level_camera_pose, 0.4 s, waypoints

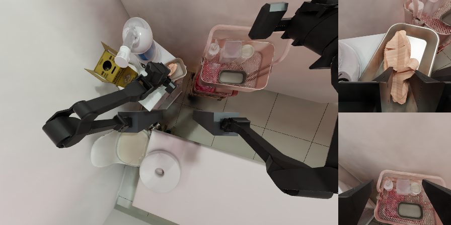R 276 304 262, 1 60 80, 100 1 -2, 86. L -77 556 202, 35 74 57, 72 17 -67, 19. Camera 709, -11 99 -4, 99 11 0
R569576316501560580600501498086 L481639301535574557572517433019

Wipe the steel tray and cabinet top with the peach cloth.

R569576315 L481639301535574557572517433000
